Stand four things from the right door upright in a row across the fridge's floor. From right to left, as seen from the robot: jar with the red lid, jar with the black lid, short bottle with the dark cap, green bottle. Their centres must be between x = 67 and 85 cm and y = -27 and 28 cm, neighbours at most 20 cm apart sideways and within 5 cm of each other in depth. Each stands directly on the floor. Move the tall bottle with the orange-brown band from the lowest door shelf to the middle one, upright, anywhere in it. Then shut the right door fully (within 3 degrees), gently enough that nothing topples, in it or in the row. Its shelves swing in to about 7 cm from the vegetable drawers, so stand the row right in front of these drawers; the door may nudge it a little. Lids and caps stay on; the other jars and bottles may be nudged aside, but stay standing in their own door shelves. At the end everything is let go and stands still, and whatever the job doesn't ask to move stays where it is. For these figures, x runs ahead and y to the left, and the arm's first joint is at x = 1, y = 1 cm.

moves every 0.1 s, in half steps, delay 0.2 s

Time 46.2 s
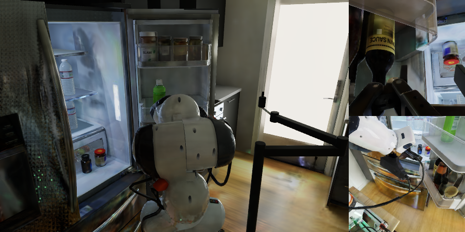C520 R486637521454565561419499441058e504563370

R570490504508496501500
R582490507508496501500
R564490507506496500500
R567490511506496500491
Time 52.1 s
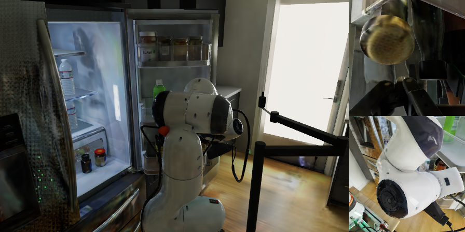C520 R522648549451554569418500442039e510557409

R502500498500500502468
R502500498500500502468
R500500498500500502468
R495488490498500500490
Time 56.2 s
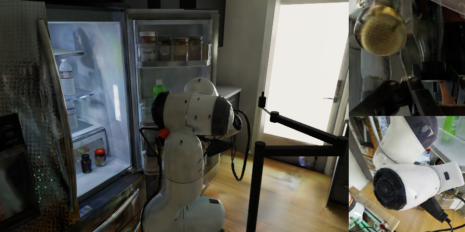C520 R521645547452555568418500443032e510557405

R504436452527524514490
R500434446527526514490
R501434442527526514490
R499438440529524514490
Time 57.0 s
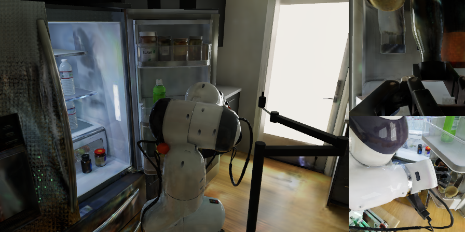C520 R525629541463530588408501461032e510558388

R504482422537512515490
R504482422539510515490
R501470438523508510490
R496458454506506504490
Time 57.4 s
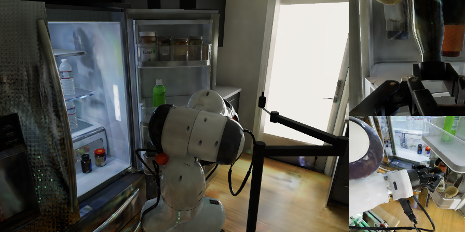C520 R526627533469515594405501468032e510560378

R494434453486504499490
R495422441470504494490
R471422435465498491490
R449426432466496493490
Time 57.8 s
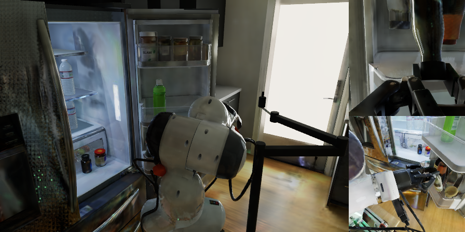C520 R527623527471514595405501470032e509563369

R445448441474496496490
R429484454482494499490
R423512466486492501490
R414530473488490501490
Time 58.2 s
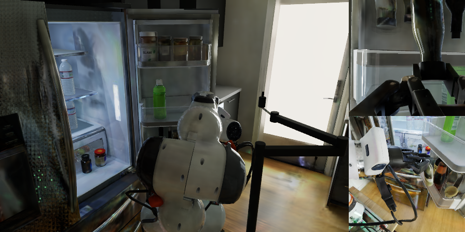C520 R521612521468531590406502466032e506570357

R431528480490492501490
R425524482492490501490
R419520483492488501490
R405520482492484501490
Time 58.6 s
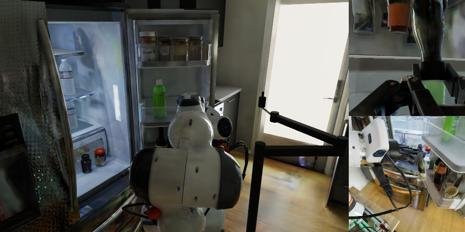C520 R509614519464536586408502461032e504572354

R423516484494488502490
R421516484492488501490
R417518483492486501490
R407520484492486501490
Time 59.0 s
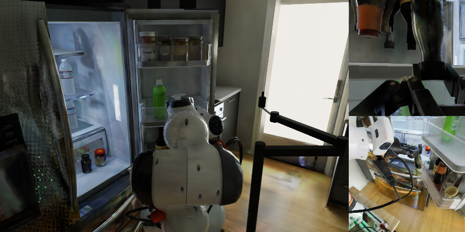C520 R497617518458540582411502454032e505572354

R425520486492488501490
R423522490492488501490
R420522492492488501490
R410524495490486501490
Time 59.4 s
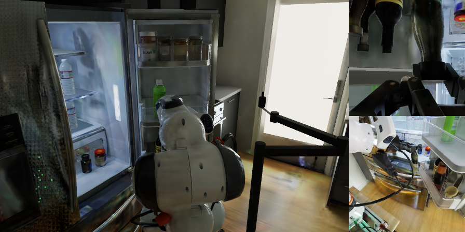C520 R485618517453542577415502447032e506572354

R426518498492490501490e504486520
R424516502492490501490
R419514508494490504490
R407514509494488504490
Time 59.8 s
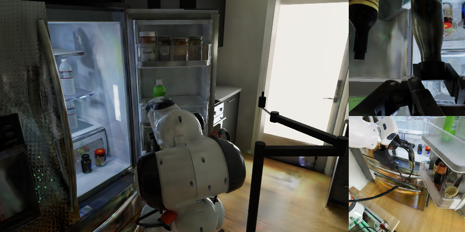C520 R473622515448547572420503440032e506570357

R423512508494490504490
R425514512496490502490
R422516516496490502490
R412518517496490500490
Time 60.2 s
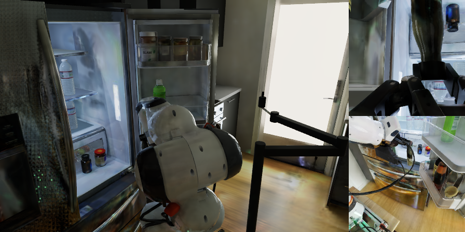C520 R461624515444549566424501435032e506567361

R430516518498492500490
R428518522498492500490
R426518524498492500490
R418520525498490498490
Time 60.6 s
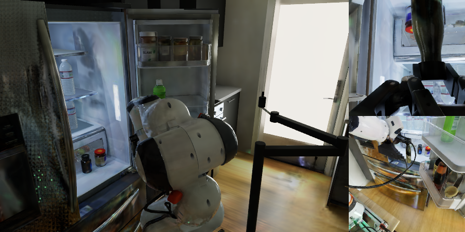C520 R449627515439551561429500429032e505564368

R432516525500494498490
R430518526500494500490
R425520530500492500490
R417524531500490500490
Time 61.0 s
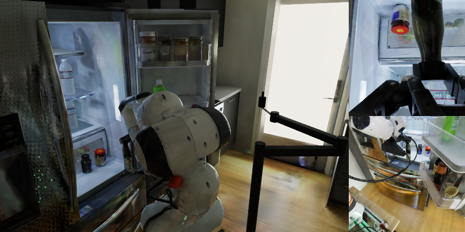C520 R437630517436552556434500425032e503561376

R433520529500494498490
R431522533500494498490
R427522534500494498490
R417524537502492500490
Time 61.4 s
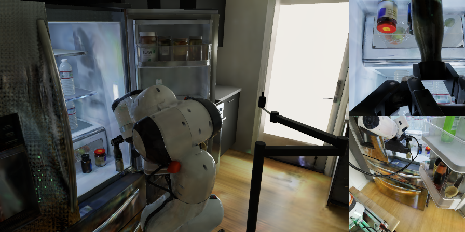C520 R426633519433553551439499421032e501558385

R433520533
R431524537502494500490
R429526538502494500490
R418526542502492500490
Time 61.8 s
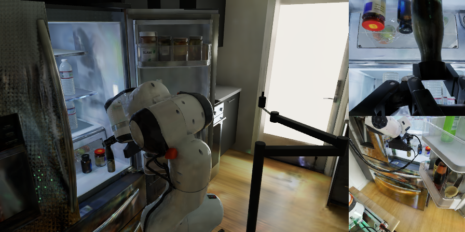C520 R415636522430553547444499417032e497557395

R433522537
R431524539500496498490
R427526540502496498490
R416528541502492498490
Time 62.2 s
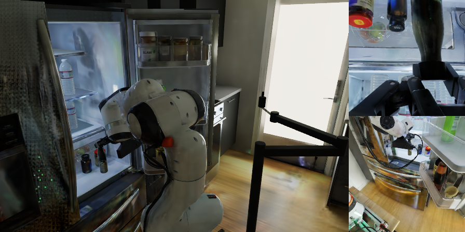C520 R404639526427553543449499414032e494557406

R433524535
R433528539502496498490
R428530542502496498490
R420532546502496496490
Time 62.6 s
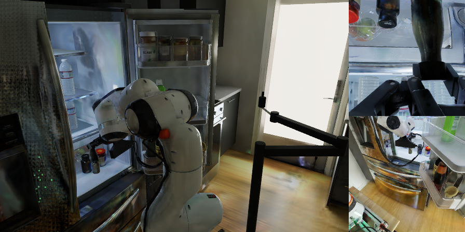C520 R393642529424553539453498411032e490559416

R437526537
R434530541
R430532545
R426532546
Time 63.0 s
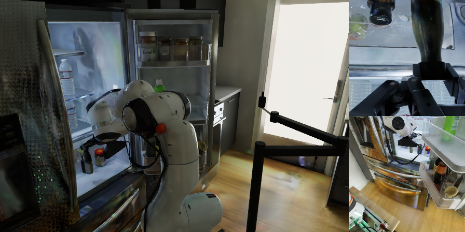C520 R383646533423553536457498410032e486563426

R420538548
R424542548
R432542545
R441538539
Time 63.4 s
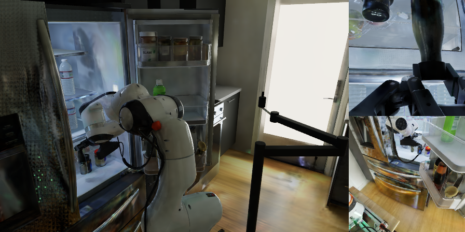C520 R373650538423553536457499410032e481568435

R451532534
R460526529
R468520523
R476516518
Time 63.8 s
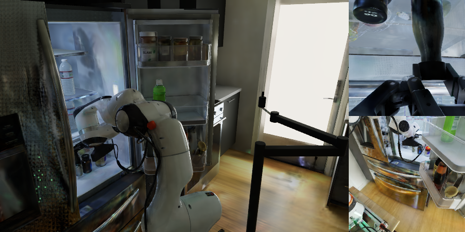C520 R365655543423553536458499409032e477574443

R485510513
R491506509
R496510506
R496516504
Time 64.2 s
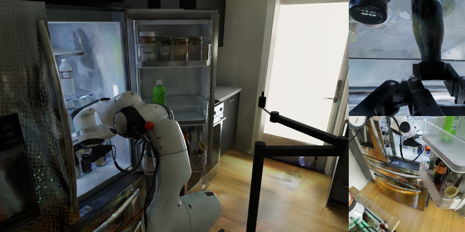C520 R362657545423553536457499410032e474577445

R498522502
R496526502
R496522502
R496516502
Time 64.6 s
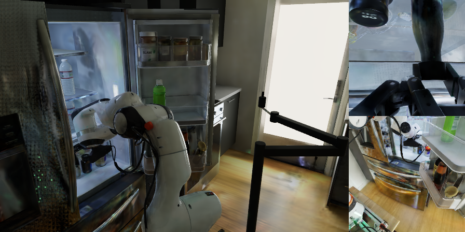C520 R362659545423553536457499410032e474577446

R496510500
R498508500
R498508498
R498506500502502498516
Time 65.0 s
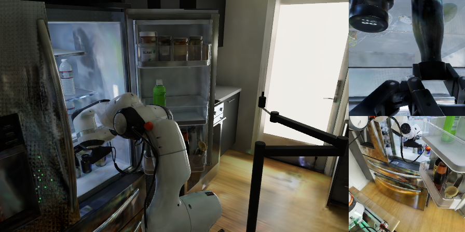C520 R361660546423553536457498410032e474578447

R498506498502502498516
R500504500502500498516
R502506500500500498510
R502506502
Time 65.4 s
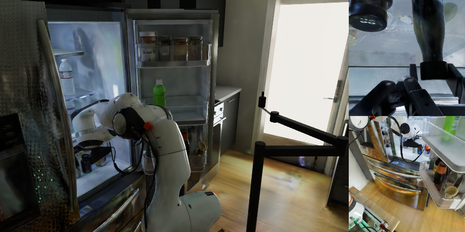C520 R361660545424553537456499410042e473578447

R504506502
R504506502
R504506500
R502504500
hold
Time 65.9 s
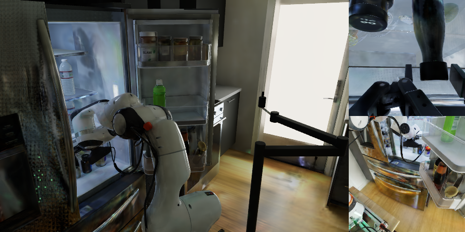C520 R361660545424553537456500410048e473578447

hold
hold
hold
hold
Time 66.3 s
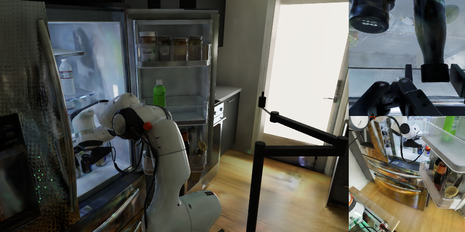C520 R361661546424553537456500410048e473578447

hold
R517482489
R534464481
R557440468
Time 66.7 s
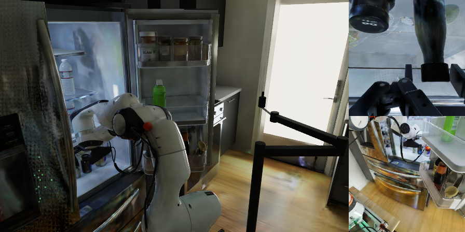C520 R361661546424554537456500410048e473578446

R578420454
R599408436500492502500
R617404419500488502500
R630408406500486502500
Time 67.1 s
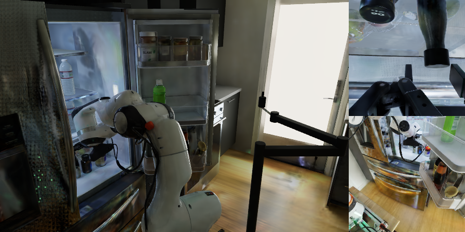C520 R366654545424553538455500411048e476574442

R605438418500488502500
R608442410500488502500
R610442405500486502500
R622430400500486504500
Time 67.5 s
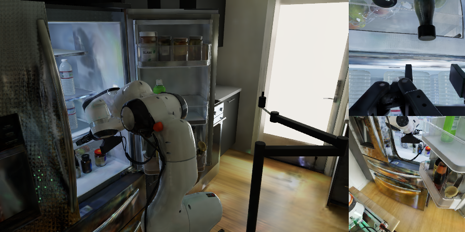C520 R379641538421551535459500409048e486564428

R633420396500484504500
R603440416500488502500
R603440412502488502500
R605440412502490502500
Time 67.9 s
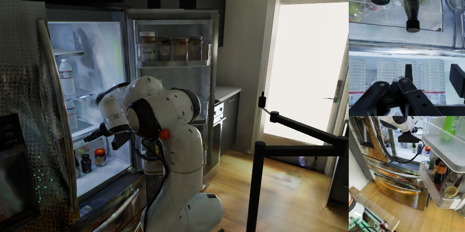C520 R394631529418549530466500406048e493558413

R620432411502492504500
R635422419502498504500
R642418425504504506500
R644418435504512506506
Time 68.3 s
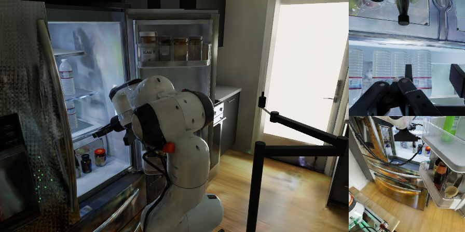C520 R408621520416547527469499405048e499557397

R643422445504518506506
R628434460504522506509
R611444471504524506505
R596454480504524506505
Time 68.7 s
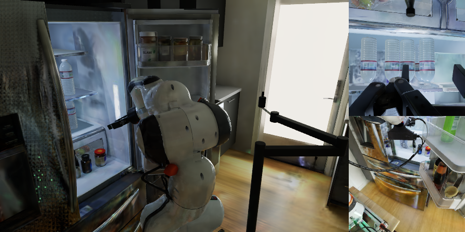C520 R429608516417544533463500407054e505560380

R568472481502516502500
R567474489504518502506
R570472498504524502506
R582468507504530502500
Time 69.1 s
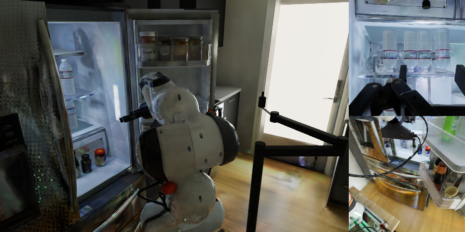C520 R443600515420541543452499412060e506563369

R568474503504524500500
R570472504506526500505
R576470508506528500505
R585466511506532500500
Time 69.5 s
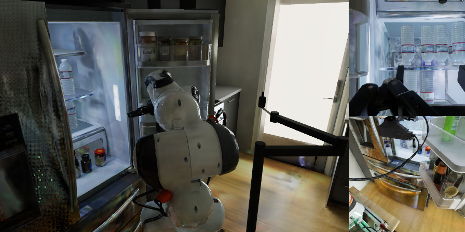C520 R453595517424538553442498419066e505565364

R570474506504526500500
R572474506504526500506
R576472508506528500506
R585468513506532500500
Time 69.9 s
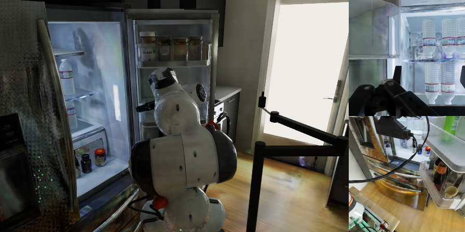C520 R463589520432536563431498427071e503567361

R568474507506526498500
R567472511504526498505
R571468516506530498505
R580462525506534498500
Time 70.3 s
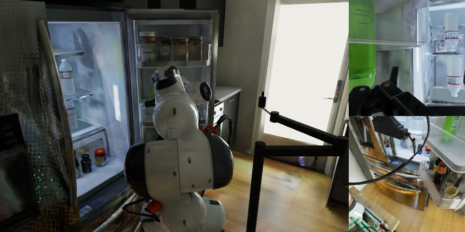C520 R474585523440534573422498437077e501568359

R561468519504526498500
R545474538504524498500
R534480553504522496500
R527484564504520496500
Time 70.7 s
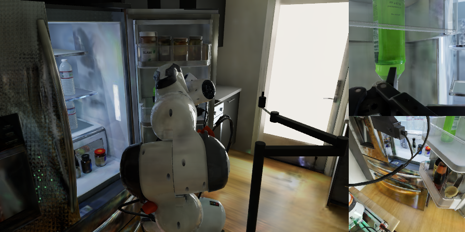C520 R485580526450531581414498448081e499569359

R523488568502518498500
R515490557502514500500
R508494551502510500505
R500496544502508500505
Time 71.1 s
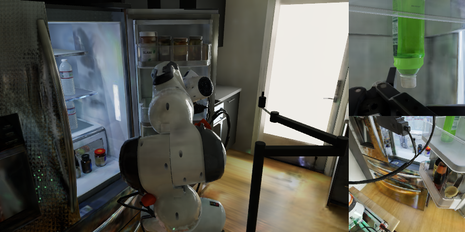C520 R489577532458531586410500456081e498566363

R495496540502506500500
R495498536
R495498534
R495498532
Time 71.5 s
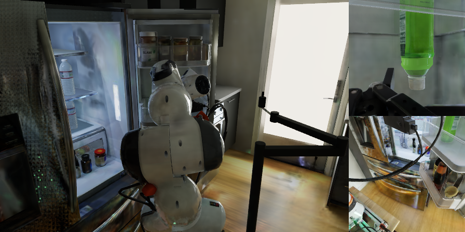C520 R489577538460531586409499459086e497564368

R496498530
R496498528
R496498522504504498500
R499498516504504498500
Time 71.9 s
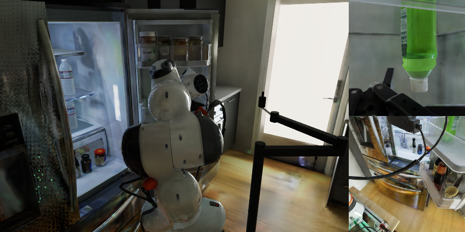C520 R488577541461531586409498459086e498563371

R499498512504502498500
R499498510
R499498508
R499498508
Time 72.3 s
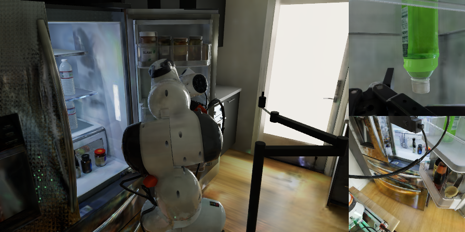C520 R488577542461531587409498460086e497562373

R501500508504502496500
R502500506
R502500504
hold
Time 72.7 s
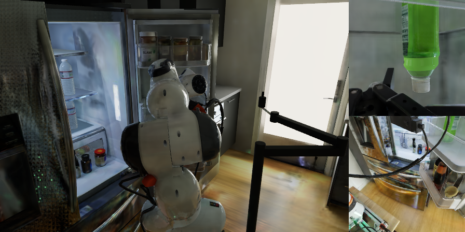C520 R488577543462530587408499460086e497562373

hold
hold
hold
hold
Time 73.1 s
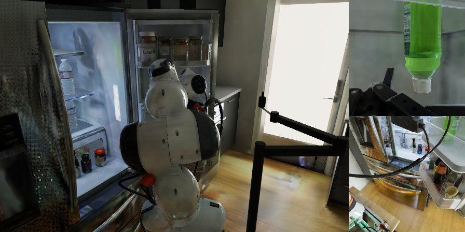C520 R488577543462530588408500460086e496562374

R494512522500494500500
R486524543500490500500
R477532566500488500500
R467536582498488502500
R459532587498490502500
R459526583500494502500
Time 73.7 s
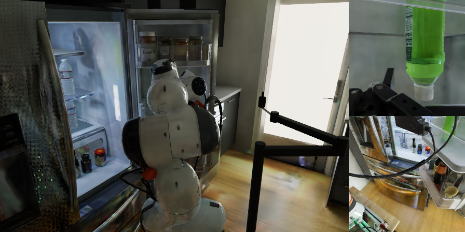C520 R487580548460529587409501458086e497560379

R467516564
R472510550
R475504540
R482498527
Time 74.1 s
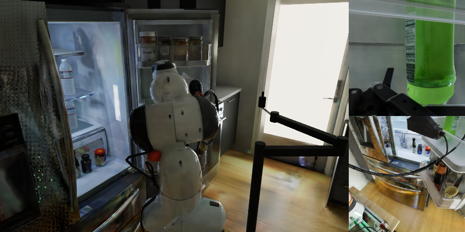C520 R482585559458530585410500456086e499558391

R487498517
R491496507
R492496503
R492496499
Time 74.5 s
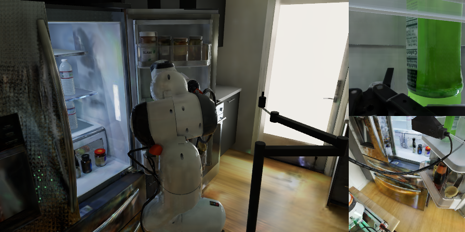C520 R481586563457530585410500456086e499557395

R492496499
R494498500500498500460
R496500500500498500460
R500500500500500500460
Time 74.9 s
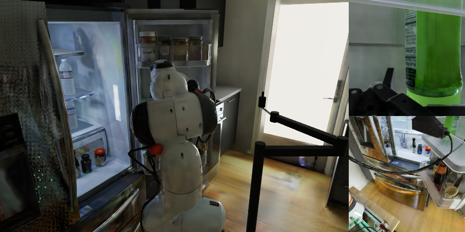C520 R480585563457529586410500455085e499557396

R502500502500500500460
R502502500500500500460
R502502500500500500460
R507494491504500502460
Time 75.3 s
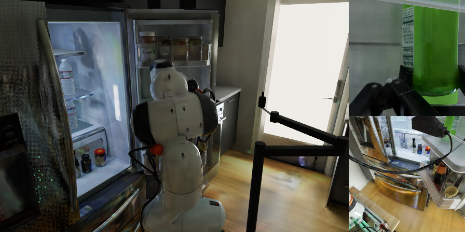C520 R479585563457529585411500455059e499557396

R510488481510500505460
R512480471513500507490
R513472461517500507490
R509474461514498505490
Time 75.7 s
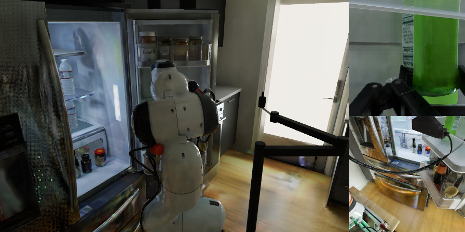C520 R480585563457527586410499456059e500557395

R505474464510498503490
R501474468506496502490
R496476472506496502490
R496476474506496502490
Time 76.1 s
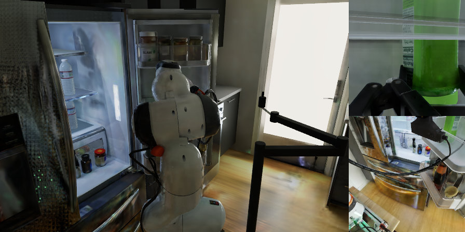C520 R482585561458522588410500457059e500557394

R494476473506496502490
R494476477504496502490
R495476482
R497482490
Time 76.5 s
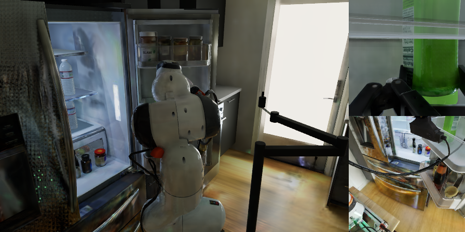C520 R482584560457522588410500456059e500557392

R500490496
hold
R502504506
R501506508
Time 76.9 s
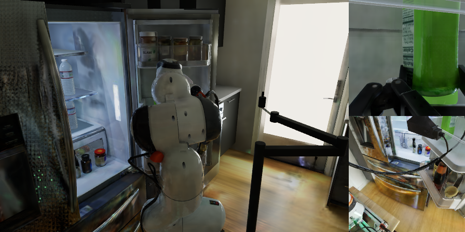C520 R481581557456520588411501455059e500558389

R501504508
R501502508
R501502508
R501502508
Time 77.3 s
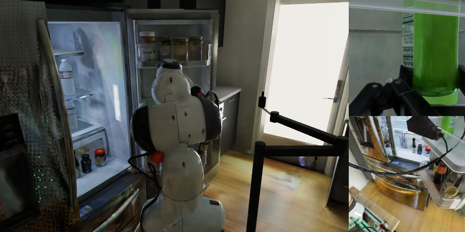C520 R481581557456520588411500455059e500558389

R501500508
R502498506
R500496506
R498494504
